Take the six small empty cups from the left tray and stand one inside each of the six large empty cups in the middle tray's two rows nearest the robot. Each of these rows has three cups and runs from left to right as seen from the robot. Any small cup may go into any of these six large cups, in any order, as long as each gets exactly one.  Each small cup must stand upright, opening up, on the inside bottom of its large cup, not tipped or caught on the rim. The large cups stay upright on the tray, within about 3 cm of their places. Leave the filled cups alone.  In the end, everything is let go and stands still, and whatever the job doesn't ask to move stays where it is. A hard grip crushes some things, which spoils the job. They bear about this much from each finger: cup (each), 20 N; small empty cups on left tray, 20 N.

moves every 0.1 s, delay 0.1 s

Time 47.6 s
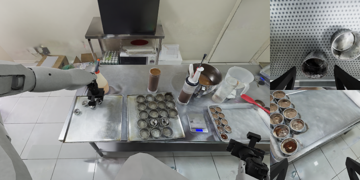C551 R640684303547563562586485450089e555652178 L433701385500600499400500500057e385577315 E531551

L499501500501500500495
L498500500500500500495
L498500500500500500495
L498499500500499500495
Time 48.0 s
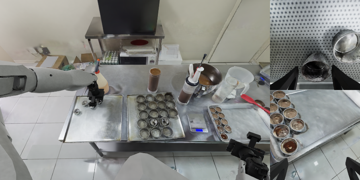C551 R640684303547563562586485450089e555652178 L433701385501600500400501500049e385578316 E531551

L499499500500500500495
L499499500500500500495
L499499500500500500495
L499499500500500500495
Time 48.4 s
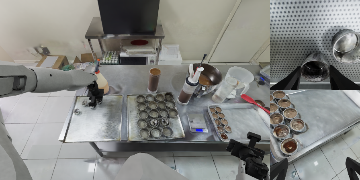C551 R640684303547563562586485450089e555652178 L433702385501600500400501500042e385578316 E531551

L499499500500500500495
L500499500500500500495
L500499500500500500495
L499494500500500500508
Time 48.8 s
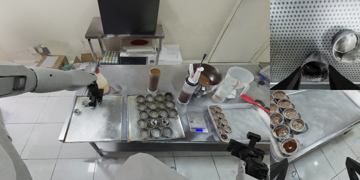C551 R640684303547563562586485450089e555652178 L433702385501600500400501500041e385578315 E531551

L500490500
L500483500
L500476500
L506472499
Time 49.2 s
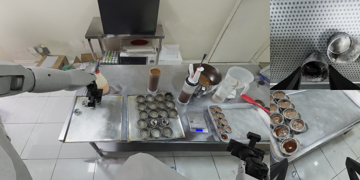C551 R640684303547563562586485450089e555652178 L431699383499600499400499500041e383576315 E531551

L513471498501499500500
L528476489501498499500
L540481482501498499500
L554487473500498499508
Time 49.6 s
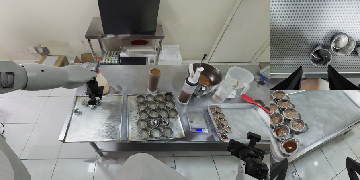C551 R640684303547563562586485450089e555652178 L438690379498600500400498497039e381573314 E531551

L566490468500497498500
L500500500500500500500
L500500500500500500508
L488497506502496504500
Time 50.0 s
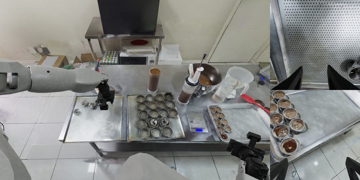C551 R640684303547563562585485450089e555652178 L449689375498600500400498495037e383574315 E531551

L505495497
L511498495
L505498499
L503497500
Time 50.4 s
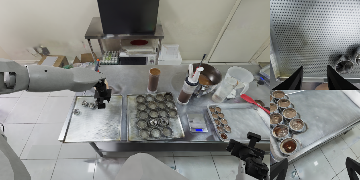C551 R640684303547563562586485450089e555652178 L449689374498600501400498493036e382573314 E531551

L503497500
L500498501499502498522
L497498502499503496522
L488498506499507498513
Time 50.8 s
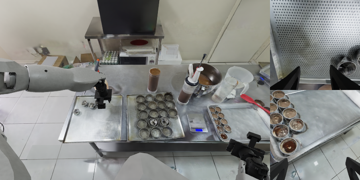C551 R640684303547563562586485450089e555652178 L452689373502600499400502497056e382573314 E531551

L480498509500510500500
L471498513501513501500
L468498514501516501500
L469499513501515501500
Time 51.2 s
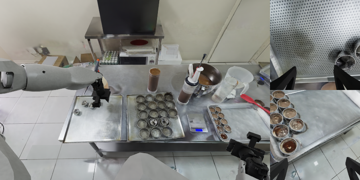C551 R640684303547563562586485450089e555652178 L443689377503600498402503517057e380572313 E531551

L473499512501513501500
L480501510501510501500
L485503508500507501500
L490505505500505500500
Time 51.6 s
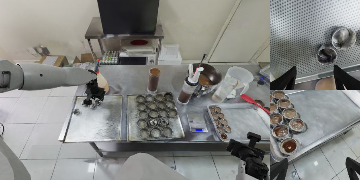C551 R640684303547563562586485450089e555652178 L435690380502600499405502532057e379571313 E531551

L492506504501503500500
L497507502
L499507501
L500504501
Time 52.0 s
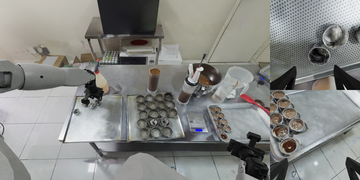C551 R640684303547563562586485450089e555652178 L433692382503600500406503535057e380572313 E531551

L499502499
hold
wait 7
L496500502500500502500
L492501502500500503500
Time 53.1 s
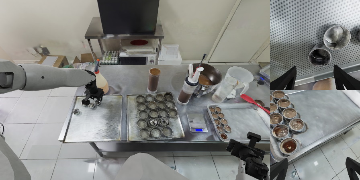C551 R640684303547563562586485450089e555652178 L433693382502600500406502535057e380572313 E531551

L494508502
L497513500
L500518499
L502519498
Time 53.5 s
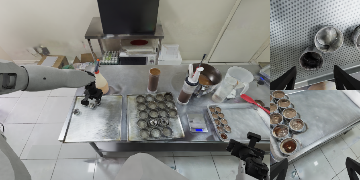C551 R640684303547563562586485450089e555652178 L430698383500600500406500534057e382574314 E531551

L503512499500501500495
L503506499500501500495
L502501500500500499495
L500499501500500500495
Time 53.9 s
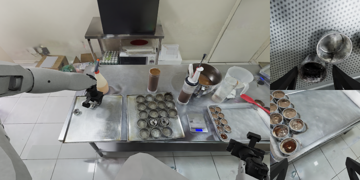C551 R640684303547563562586485450089e555652178 L431702382500600500406500535052e383576315 E531551

L501498501500500500495
L501498500500500500495
L501498500500500500495
L502498500500500500495
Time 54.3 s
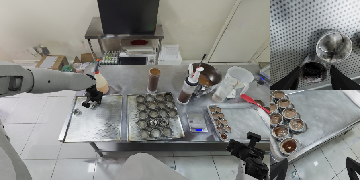C551 R640684303547563562586485450089e555652178 L431702383500600500406500535044e383576315 E531551

L501498500500500500495
L501498500500500500495
L500499500500500500495
L500499501500500500495
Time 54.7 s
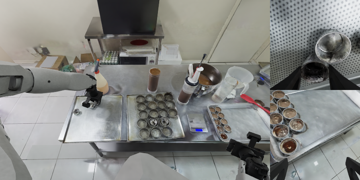C551 R640684303547563562586485450089e555652178 L431702383499600500406499535041e383576315 E531551

L501498500500500500495
L501494500500500500508
L500490501
L499483501
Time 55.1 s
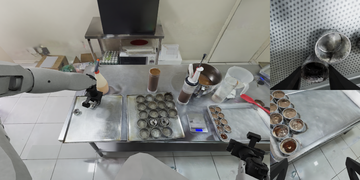C551 R640684303547563562586485450089e555652178 L430701382499600500406499535041e383576314 E531551

L499477500
L504472500500498499500
L509472498
L525477489500495499500
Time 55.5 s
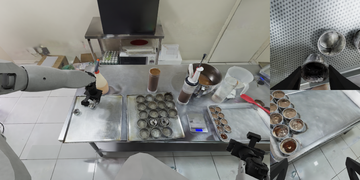C551 R640684303547563562586485450089e555652178 L432693381499600499406499534041e381573313 E531551

L537482482500493500500
L554488474500491499500
L566492469500490498500
L571496466500490498500
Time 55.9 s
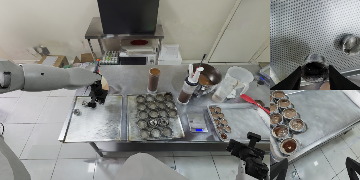C551 R640684303547563562586485450089e555652178 L448688372497600499402497519041e382573314 E531551

L571498465500491498500
L569499467500490499500
L569499467500490499500
L570499465500490498500
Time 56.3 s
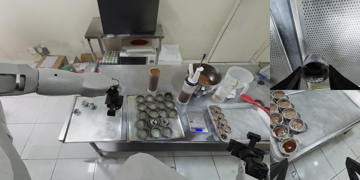C551 R640684303547563562586485450089e555652178 L474688359497600500400497503041e390580319 E531551

L570498464500490498500
L562499468499491499500
L555501471499492499500
L543503477500494499500
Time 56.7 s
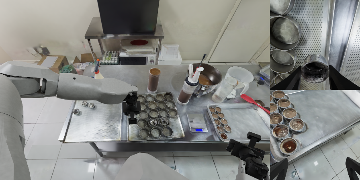C551 R640684303547563562586485450089e555652178 L499688347499600500401499489041e402588324 E531551

L533505480499495500500
L521506487499497500500
L514506492500498500500
L506507496
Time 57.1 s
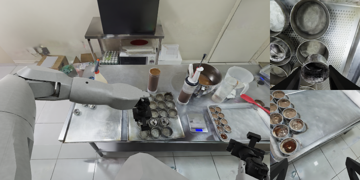C551 R640684303547563562586485450089e555652178 L510690340500600499401499485041e410594325 E531551

L502507499
L500504500
hold
hold
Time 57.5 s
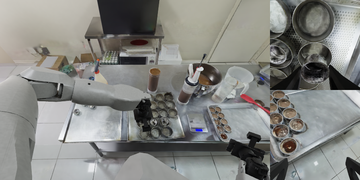C551 R640684303547563562586485450089e555652178 L510691341499600500401499484041e411595325 E531551

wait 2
L499506499
L499512499
L498516499
L498517498
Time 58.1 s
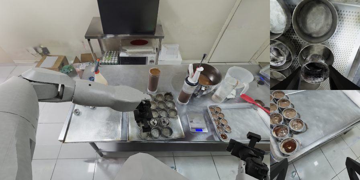C551 R640684303547563562586485450089e555652178 L510695341500600500401500483041e412597325 E531551

L499514499
L500512500
L500508499
L499505499
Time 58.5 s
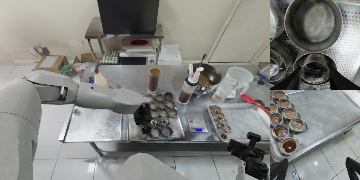C551 R640684303547563562586485450089e555652178 L510700341499600500401499483041e413599324 E531551

L500502499499500500514
L499500500500500500505
hold
hold
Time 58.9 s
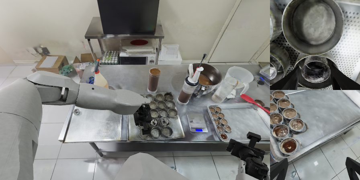C551 R643686307547563562585485450089e558654183 L513703345499600500401499483047e416601329 E531551

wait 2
L500496500
L500493500
L500489501
L500484501
L494480503
L490477507
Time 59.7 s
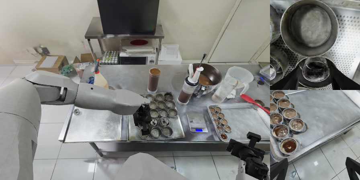C551 R643686307547563562585485450089e558654183 L512700343499600499401498484047e414599329 E531551

L475476515500498500512
L464479519500497500512
L447485525501496500508
L439491527501496500500
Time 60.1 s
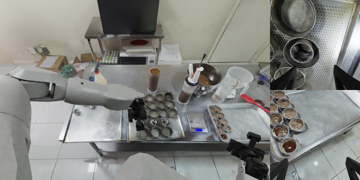C551 R643686307547563562585485450089e558654183 L500693349500600499402500482057e404592327 E531551

L433494528501495501500
L433496527500495501500
L433498525500496501500
L433498526500496501500
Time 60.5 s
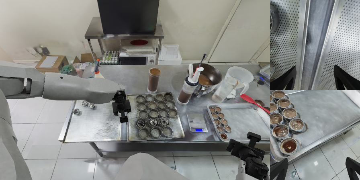C551 R643686307547563562585485450089e558654183 L476692360501600499403501477058e391582322 E531551

L433497526500495501500
L434497526500495501500
L434497525500496501500
L434498524500496501500
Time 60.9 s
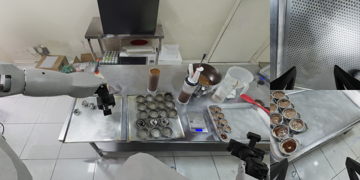C551 R643686307547563562585485450089e558654183 L452691370501600500404501473058e382574317 E531551

L440499522500496502500
L446499519500496502500
L460501515
L469503511500498500500
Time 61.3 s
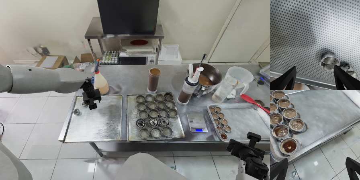C551 R643686307547563562585485450089e558654183 L431691379500600500405500468058e377570313 E531551

L480506507
L486507504
L493507502
L498507501
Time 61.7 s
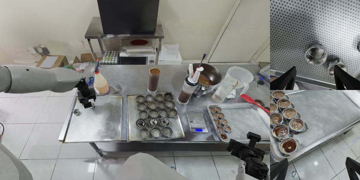C551 R643686307547563562585485450089e558654183 L425694381500600500406500466058e377570313 E531551

L501504500
hold
hold
hold
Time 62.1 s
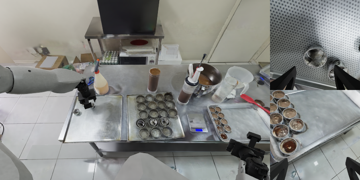C551 R643686307547563562585485450089e558654183 L425696381500600499406500467058e378571314 E531551

hold
L499506499
L499513498
L499518497
L501519497
L502511500501499500495
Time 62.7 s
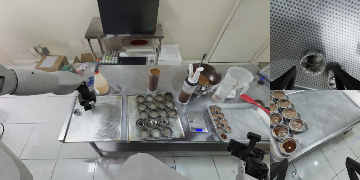C551 R643686307547563562585485450089e558654183 L425702380500600499406500467058e379573314 E531551

L501505501501499500495
L500500501500500500495
L500499500500500500495
L499498500500500500495
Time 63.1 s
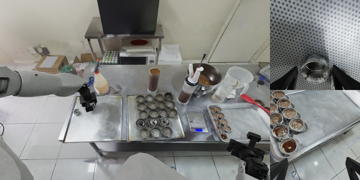C551 R643686307547563562585485450089e558654183 L425703380500600500406500467050e380575315 E531551

L499498500500500500495
L499499500500500500495
L500499500500500500495
L499498500500500500495
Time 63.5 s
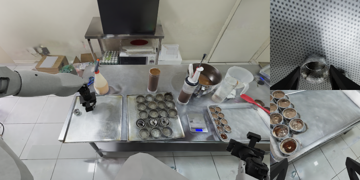C551 R643686307547563562585485450089e558654183 L425703380500600500406500467043e380575315 E531551

L499499500500500500495
L500499500500500500495
L500499500500500500495
L500499500500500500495
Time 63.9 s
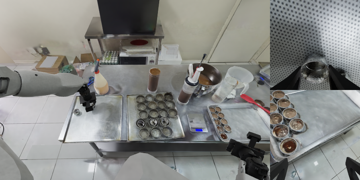C551 R643686307547563562585485450089e558654183 L425703380500600500406500467041e380574315 E531551

L500494500500500500508
L500490500
L500482501
L499476501
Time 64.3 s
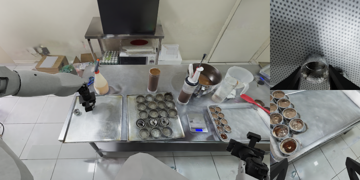C551 R643686307547563562585485450089e558654183 L424702379499600499406499467041e379573314 E531551

L506473500
L513471501
L528476495
L539481491501501500500
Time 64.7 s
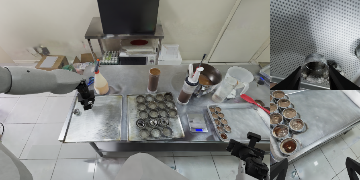C551 R643686307547563562585485450089e558654183 L427693378498600499406498467041e377570313 E531551

L553489484501503499500
L566494481500503498500
L572497478500503498500
L573497478500503498500
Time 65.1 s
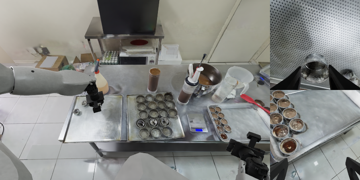C551 R643686307547563562585485450089e558654183 L447691370498600499405497469041e380573316 E531551

L571497478500503498500
L569497479500503499500
L570496479500503499500
L572496478500503498500
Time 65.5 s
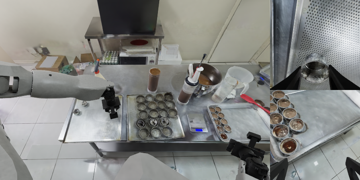C551 R643686307547563562585485450089e558654183 L472692360497600499404497473041e390581322 E531551

L572496478501503498500
L570496478500503499500
L570496478500504499500
L572495478500504498500
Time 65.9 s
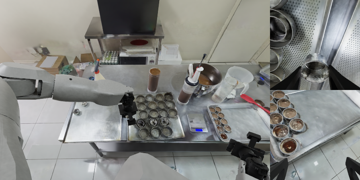C551 R643686307547563562585485450089e558654183 L498692351498600498403497476041e404591328 E531551

L571495478501503498500
L570496477500503499500
L569496478
L570496478500503499500
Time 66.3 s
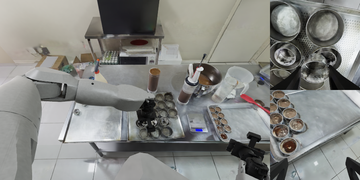C551 R643686307547563562585485450089e558654183 L523692341498600498402498480041e422600332 E531551

L565496480501503499500
L559496482
L545499485500502499500
L534500489
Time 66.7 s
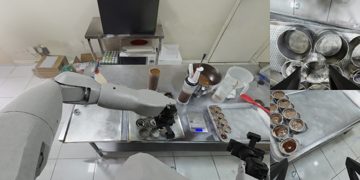C551 R643686307547563562585485450089e558654183 L546692333500600499401500483041e440607333 E531551

L521503494
L514504498
L508503500
L504504500
